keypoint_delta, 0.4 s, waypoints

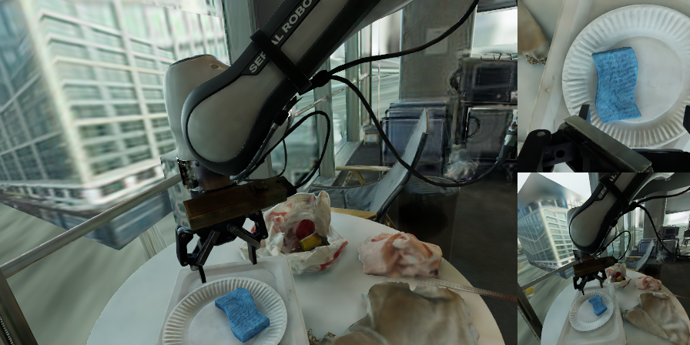R -91 330 442, 0 100 0, -91 -1 -40, 84. Camera 602, -4 33 94, 99 12 0

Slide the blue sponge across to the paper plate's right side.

done
